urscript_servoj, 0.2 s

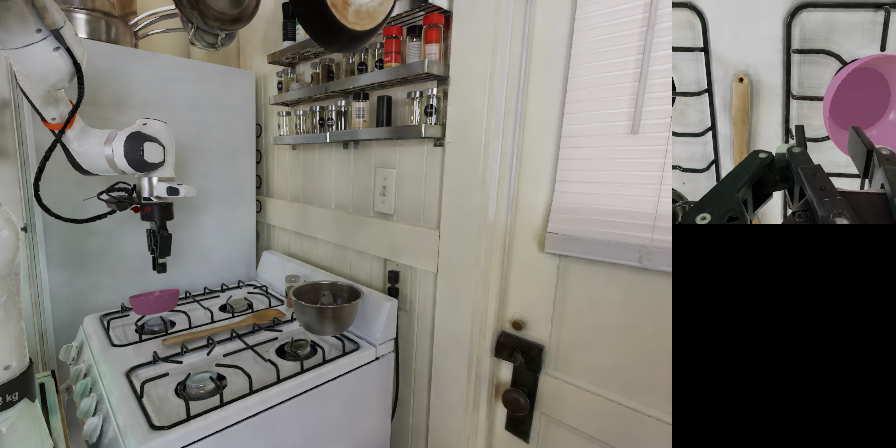R joints 9 -11 35 -145 7 132 39, 312 293 185, -3 -6 -100, 2 100 -6, 36. Camera 68 -656 451, 64 75 -17, 76 -64 2
servoj([0.1644, -0.1972, 0.6023, -2.5322, 0.1203, 2.3000, 0.6754])
rq_move(149)

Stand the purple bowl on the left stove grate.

servoj([0.1592, -0.1596, 0.6281, -2.5184, 0.0688, 2.3255, 0.7366])
